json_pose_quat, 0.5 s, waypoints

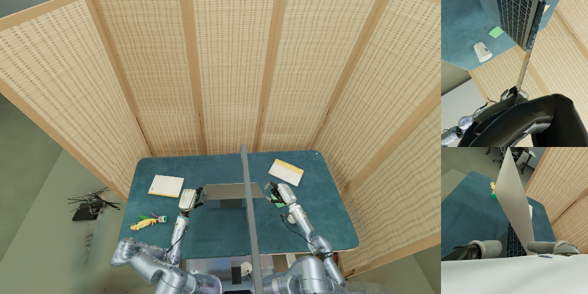R 401 -171 301, 18 92 -36, 88 1 47, 30, tips -10 95 114, -30 124 144, -33 74 91, -46 78 77, -59 77 63. L 392 133 311, 24 -90 -36, 85 2 52, 4, tips 2 109 95, 25 117 127, 34 86 85, 42 90 62, 55 91 47. Camera -80 52 1272, 63 0 -78, -3 -100 -2
{"right": {"position": [0.401, -0.171, 0.301], "rotation": [0.235, -0.478, -0.672, -0.515], "gripper": 0.030, "thumb": [-0.010, 0.095, 0.114], "index": [-0.030, 0.124, 0.144], "middle": [-0.033, 0.074, 0.091], "ring": [-0.046, 0.078, 0.077], "little": [-0.059, 0.077, 0.063]}, "left": {"position": [0.392, 0.133, 0.311], "rotation": [0.531, 0.670, 0.480, -0.200], "gripper": 0.004, "thumb": [0.002, 0.109, 0.095], "index": [0.025, 0.117, 0.127], "middle": [0.034, 0.086, 0.085], "ring": [0.042, 0.090, 0.062], "little": [0.055, 0.091, 0.047]}}

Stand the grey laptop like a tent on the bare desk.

{"right": {"position": [0.442, -0.180, 0.235], "rotation": [0.329, -0.525, -0.640, -0.454], "gripper": 0.039, "thumb": [-0.010, 0.094, 0.115], "index": [-0.030, 0.125, 0.145]}, "left": {"position": [0.391, 0.132, 0.306], "rotation": [0.524, 0.671, 0.482, -0.207], "gripper": 0.000, "thumb": [0.003, 0.109, 0.095], "index": [0.025, 0.116, 0.127]}}
